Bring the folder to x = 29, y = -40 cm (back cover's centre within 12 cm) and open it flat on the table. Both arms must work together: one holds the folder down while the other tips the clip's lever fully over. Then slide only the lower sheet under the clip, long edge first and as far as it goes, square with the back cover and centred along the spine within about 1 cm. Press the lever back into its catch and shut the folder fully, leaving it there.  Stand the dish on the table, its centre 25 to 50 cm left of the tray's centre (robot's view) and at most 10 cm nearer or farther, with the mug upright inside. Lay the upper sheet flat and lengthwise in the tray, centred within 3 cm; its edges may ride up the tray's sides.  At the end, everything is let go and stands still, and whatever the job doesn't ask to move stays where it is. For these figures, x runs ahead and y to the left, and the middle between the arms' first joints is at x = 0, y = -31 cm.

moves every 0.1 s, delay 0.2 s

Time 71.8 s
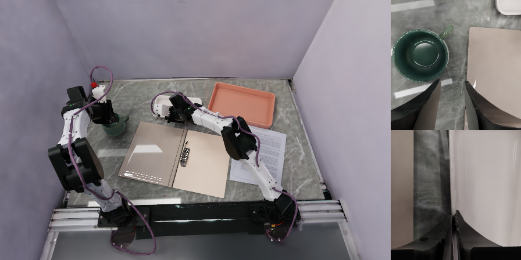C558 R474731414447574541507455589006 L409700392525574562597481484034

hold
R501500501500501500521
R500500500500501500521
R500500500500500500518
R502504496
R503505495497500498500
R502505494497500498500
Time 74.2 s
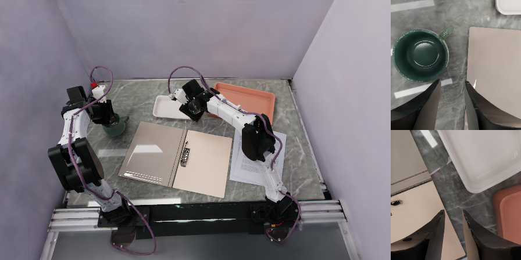C558 R502713402469588537553484583026 L409700392525574562597481484034

R571488473480547502500
R572491473480547501500
R572494473480548500500
R571496471480548499500
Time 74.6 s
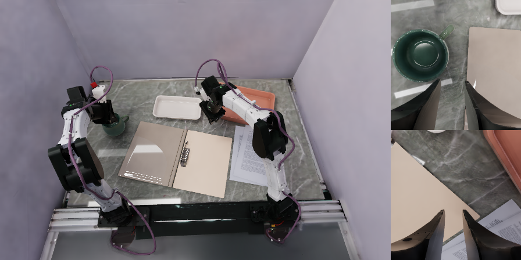C558 R524713396484595527585499553026 L409700392525574562597481484034

R570496470480548499500
R569494469480547498500
R561503471483542498500
R553512472484538498500
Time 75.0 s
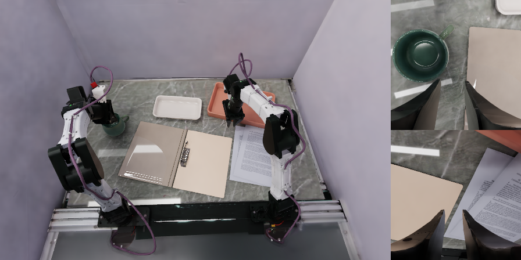C558 R546714392495599513600504509026 L409700392525574562597481484034

R532521476489525499500
R514522485494514499500
R501514492498506500500
R496505499
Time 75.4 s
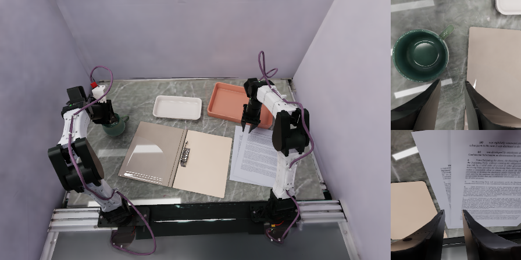C558 R562719386499600499596500473026 L409700392525574562597481484034

R496500501
R497500499
R497499497
R497499497
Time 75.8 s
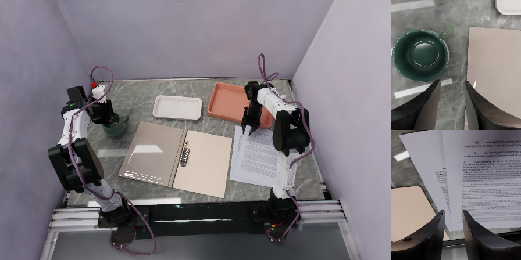C558 R563722385500600498595500469026 L409700392525574562597481484034

R498499496
R498498497
R498498498
R498497499
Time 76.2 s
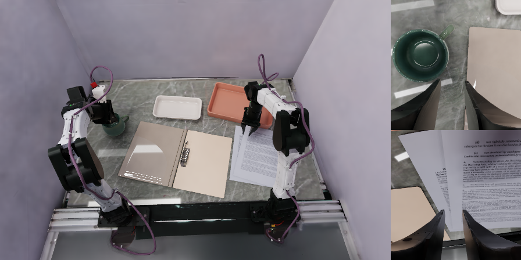C558 R563722385500600498595500469026 L409700392525574562597481484034

R499497500
R500497500
R500497501
hold
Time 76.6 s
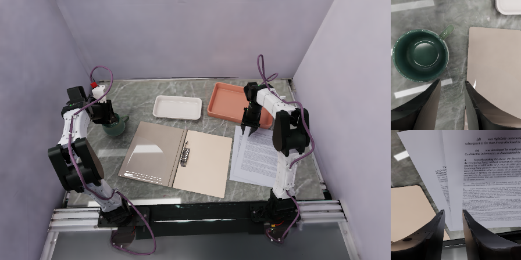C558 R562722384500600498595500469026 L409700392525574562597481484034

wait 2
R500509502 L502502508
R500518503 L504505515
R500530505 L505510525
R500541505499501500500 L506512535
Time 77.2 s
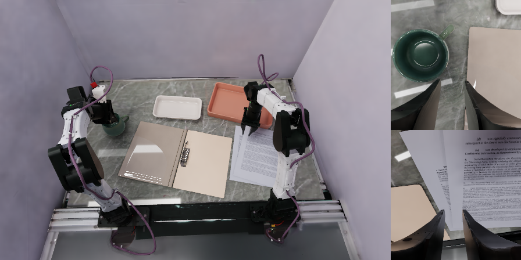C558 R562721385500600499595500469026 L409700391525574562597481484034

R499542505 L503515532503499501500
R500542504 L500518525505498501500
R500535503 L498518516505498501500
R500527503 L498520511504499501500
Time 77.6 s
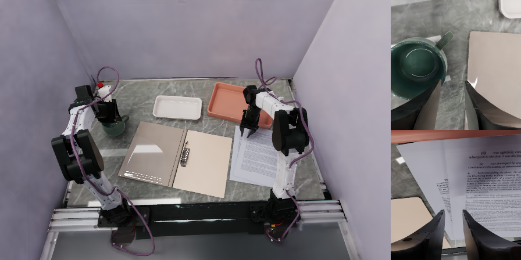C558 R562729386499600500595501469026 L411708397526577559597479484034

R500521502 L499521509
R501518499 L499520508
R501516497497500499500 L499517507
R501516496496500499500 L499514507
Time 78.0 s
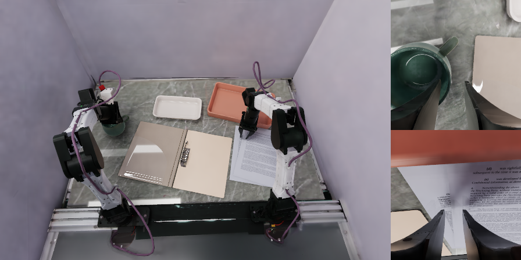C558 R562733387499600501595501469026 L411713399525576561597480485034

R501515496496500499500 L499509507
R501514496496501499500 L499505506
R501513496496500499500 L500503505
R500508497 L500503504
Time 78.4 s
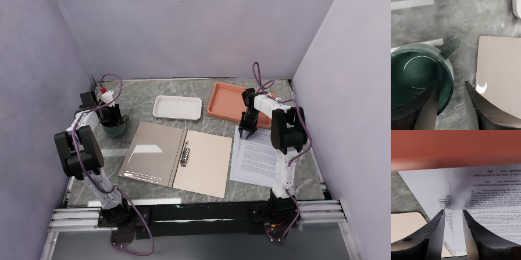C558 R562734387499600501595501469026 L411717399525575561597481485034

R500505498 L500503503
R500505498 L500503503
R500504498 L500503503
R500504498 L501503502
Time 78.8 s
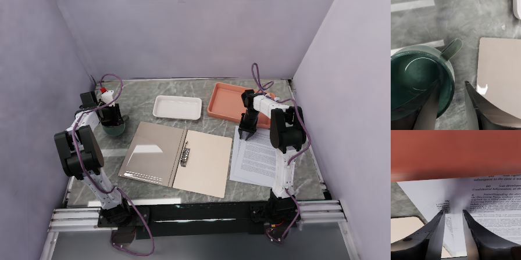C558 R562736387499600500595501468026 L410717400524575562597481485034

R500504498 L501502501
R500504498
R500504498
R500504498
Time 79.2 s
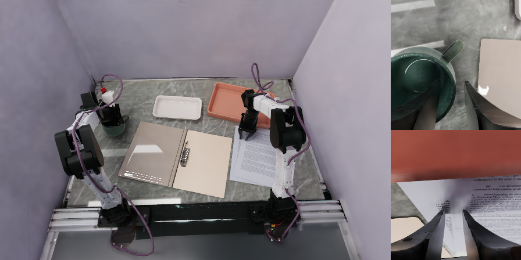C558 R562736387499600500595500468026 L410718400524574562597481485034

R500504498
R500504498499500500474 L500499500500500500466
R500504498499500500474 L500499500500500500466
R498504500499500501484 L500500500500500500478
R500504498499500500492 L500500499500500500495
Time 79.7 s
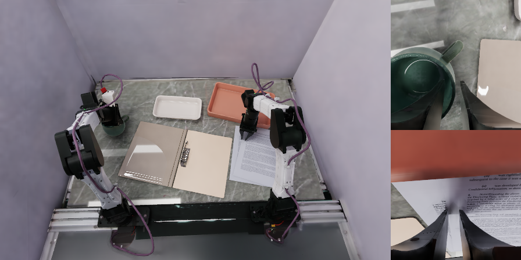C558 R562736386500600499595500468013 L410718401524574562597481485014

R500504499499500500492 L500500499500500500495
R500504499499500500492 L500500499500500500495
R500504499
R500504499
R500504499
R500504498
R500504499
R501504499
R500504499
R500504499
R501495495 L500492499
R502486491 L500483499
R502472485499501500492 L500467499
R503459480499502500492 L500451499
R505448485501511500492 L511440505
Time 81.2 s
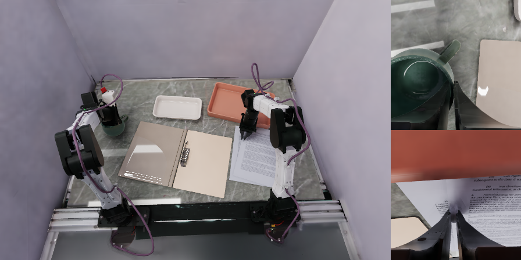C558 R562736387500600499595500468009 L411718400524575562597481485007

R507440494504520500492 L522430514504501501495
R508444506506529500492 L539436524508502502495
R509450515507534500492 L552445528509503502495
R511455521508536500492 L558457528509503501495
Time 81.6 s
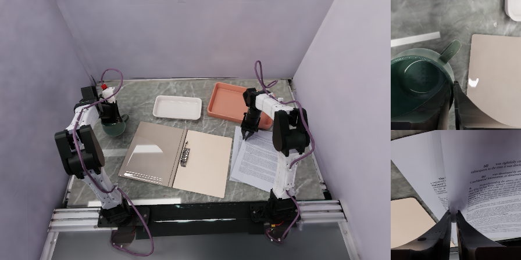C558 R562728382500600497592499460009 L414711400526579556597478486006

R512457522508537500492 L557462529508501501495
R512458522508538500492 L554464534509500501495
R512458523508538500492 L552467538509499501495
R513459522508538500492 L553472539508499500495
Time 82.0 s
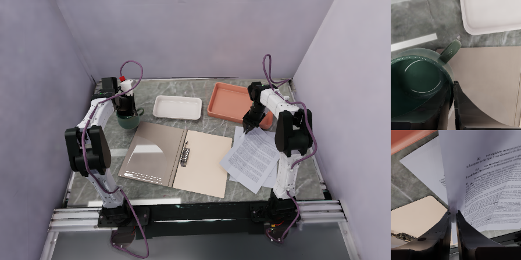C558 R562721388500600501575501434009 L434706405529579554596479479006

R514460522508538500492 L554475538507499500495
R514461522508539500492 L554474537507499500495
R515462521508539500492 L555472537508500499495
R515462522508539500492 L555471536508500499495
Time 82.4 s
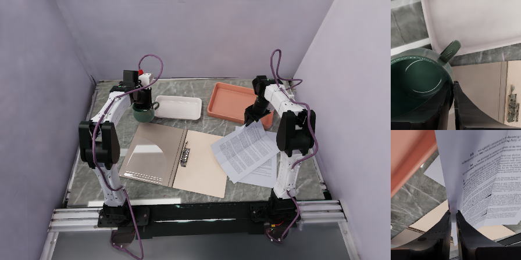C558 R563715394499600505549505413009 L452705412530579554595480476006

R516462521507539501492 L556471535508500499495
R517462523508539501492 L552474533507499499495
R518465524508539501492 L548477530507498499495
R521471533510536501492 L540480526506497499495
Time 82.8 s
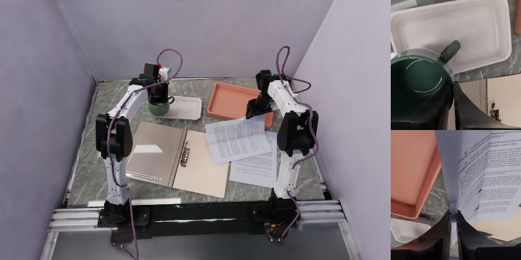C558 R564709400500600509521509403009 L468704420531579553594481473006

R524476543512534500492 L535482523506497499495
R527485553514525498492 L527481521507497499495
R530492558516517496492 L522480519507497499495
R529498559518510495492 L513476515507497499495
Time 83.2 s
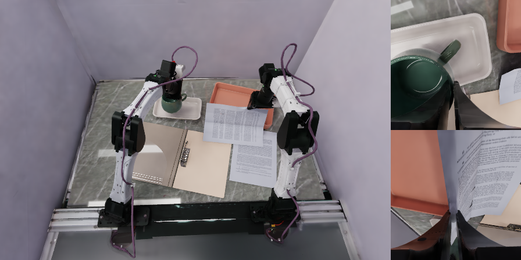C558 R567704410502599517486517402009 L484706427532579552594481471006

R529501559520506494492 L506473513508497498495
R527503556521505494492 L502471511508498498495
R526503556522503494492 L500471511508498498495
R525504553521503494492 L500477511509498498495
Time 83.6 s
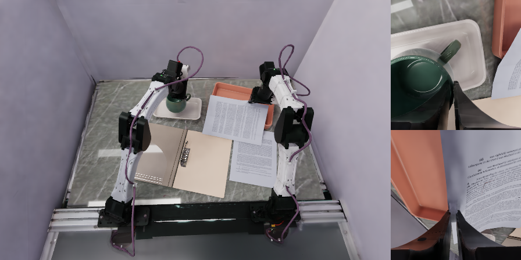C558 R571710424506597525477526406009 L488708428531580552594481472006

R525508549519502494492 L501484511509498498495
R524511544516501494492 L501495511509499498495
R523510541515501494492 L501502510509499497495
R522506537515501494492 L502498511510499497495
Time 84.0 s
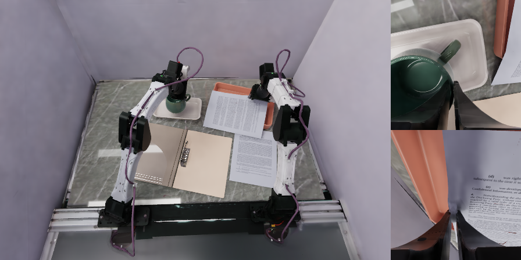C558 R575717438509592539476540412009 L488710428530580552595482473006

R522501536515501493492 L504488514512499496495
R522498534516501493492 L503492513510499497495
R522498533516501493492 L502497511508499497495
R522498530518501492492 L501499507506500498495
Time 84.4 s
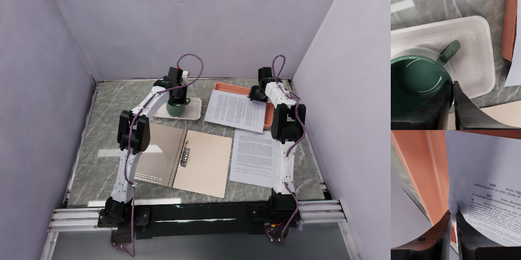C558 R576724445510589545476546414009 L488716428530579553595482473006

R521497529520501492492 L500502505504500499495
R521494526520501492492 L499502503
R520487527521502492492 L500502503
R519479525518502493492 L500502503
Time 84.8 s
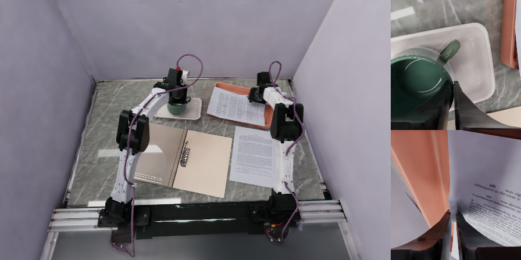C558 R578732451513583554478556420009 L489717430532576557594481473006

R517477520514502495492 L500502503
R513479513510501497492 L499502504
R512480511508501497492 L499502503
R512482508506501497492 L500502503
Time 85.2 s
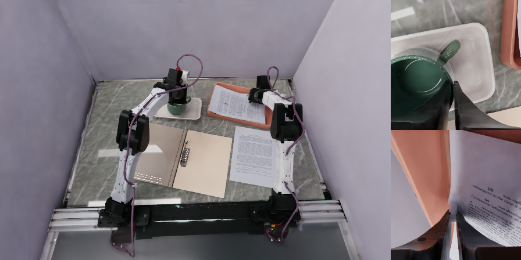C558 R580733454516577562480564426009 L489717430532576557594481473006

R512482508505501497492 L500502503
R511483507505501498492 L500502503
R510484506504501498492 L499502503
R506485505504501498492 L500502503
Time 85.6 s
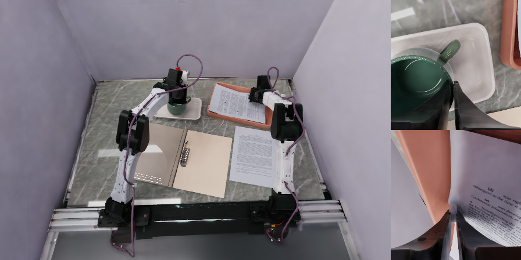C558 R581732456517574565480567428009 L489717430532576557594481473006

R502486504503500499492 L500502503
R499487503 L500502503
R499487503 L500502503
R499488503 L500502503
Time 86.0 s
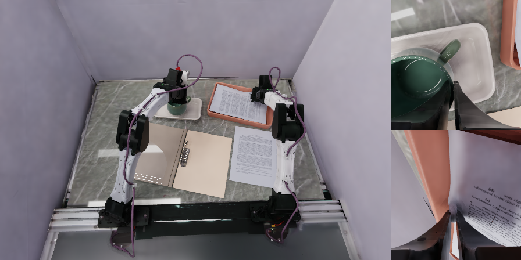C558 R583731456518573565481568429009 L489717430532576557594481473006

R499488503 L500502503
R499488503 L500502503
R499490502 L500502503
R499492502 L500502503
R499497501 L499502503
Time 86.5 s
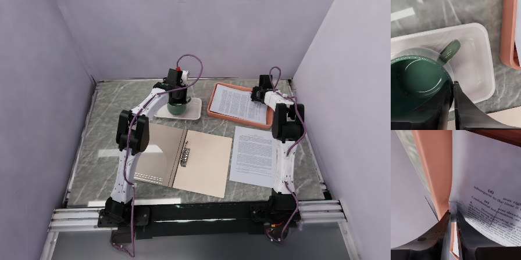C558 R583730457519573566481569430009 L489717430532576557594481473006

R499501501 L500502503
R500503500 L500502503
R500503500 L500502503
R500503500 L500502504
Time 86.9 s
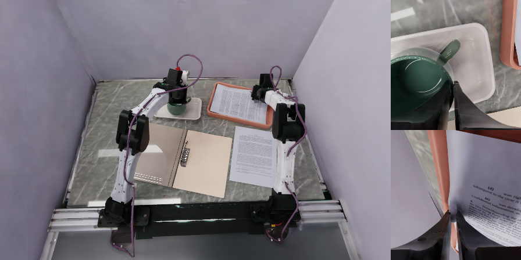C558 R583727457519572567481570431009 L489717430532576557594481473006

R499503500 L500502503
R500503500 L500502503
R500503500 L500502503
R500503500 L500502502
R499503500 L500502502
R499503500 L500502502
R500503500 L500502502
R500503500 L500502502
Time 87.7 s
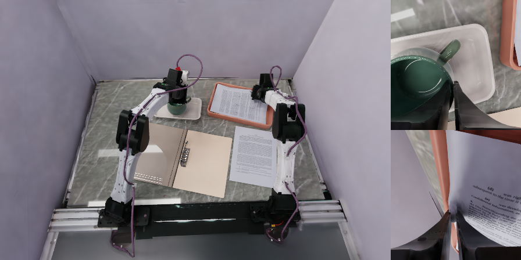C558 R583727457519572567481570431009 L489717430532575557594481473006

R500504499 L500502502
R499505499 L500502502
R499505498 L500502502
R499505498 L500502502
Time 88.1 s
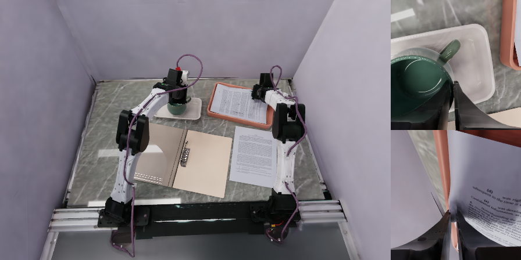C558 R583727457519571568481570431009 L489717430532575558594481473006

R500505498499500500518 L500502502501500500519
R500505498499500500518 L500502502501500500519
R500505498499500500516 L500502501501500500516
R500505498
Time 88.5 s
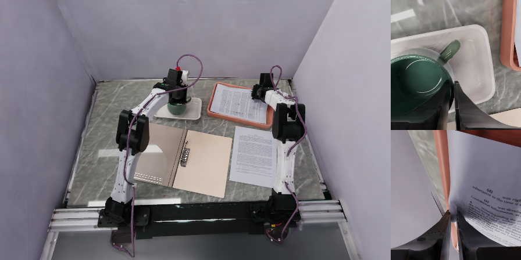C558 R583727457519571568481570431009 L489717430532575558594481473007

R500505498
R500505499
R500505499
R500505499
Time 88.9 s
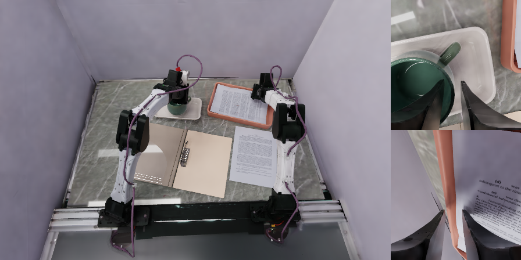C558 R583727457519571568481570431025 L489717431532574559594481472024

R500505499
R499497496 L499492498
R498489493 L499483499
R497475488 L499470499
R496461483 L500455501
R494438473498499499500 L495448492498500502500
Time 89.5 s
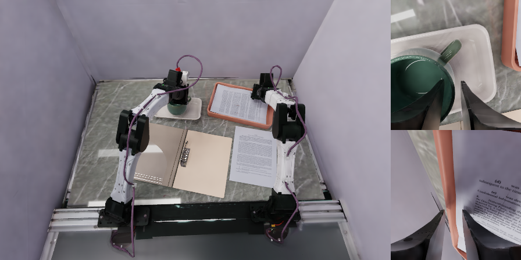C558 R583727457519571567481570431025 L489717430532575558594481473024

R490417466499497499500 L489450480494500504500
R482426449495488495500 L474473455485499509500
R473449432489479492500 L462492435478499513500
R465482418481471489500 L454502419474499516500
